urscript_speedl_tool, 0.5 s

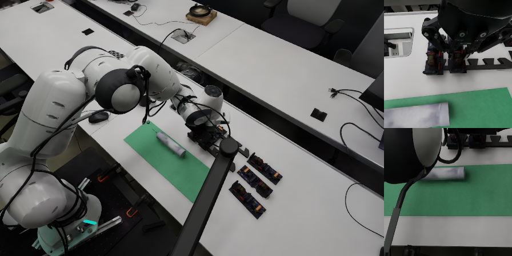R 79 926 577, -1 100 0, 68 1 -73, 32. Camera 977, 0 82 57, 100 0 0

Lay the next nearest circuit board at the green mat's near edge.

speedl(in_tool([0.001, -0.001, -0.001, -0.01, 0.01, 0.00]), a=5)
rq_move(93)
